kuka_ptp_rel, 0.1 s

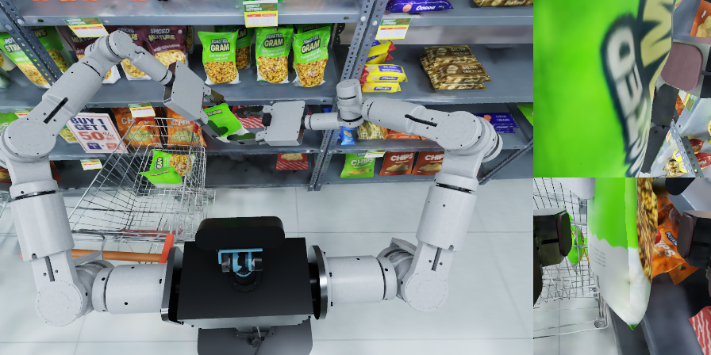R joints 35 75 122 78 -132 -34 61, 602 46 53, 33 85 -42, 94 -28 18, 101. L joints 151 -78 -130 -43 11 -73 86, 614 82 60, 12 -51 -85, 98 -9 19, 29. Camera -146 -30 928, 51 -3 -86, -4 -100 1

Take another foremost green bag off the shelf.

R: PTP_REL {A1 2.25, A2 -2.01, A3 -1.32, A4 1.65, A5 -1.10, A6 -1.32, A7 0.63}
R: GRIP(100.8)
L: PTP_REL {A1 -0.18, A2 -0.13, A3 0.46, A4 0.00, A5 -0.19, A6 0.00, A7 0.10}
L: GRIP(18.7)
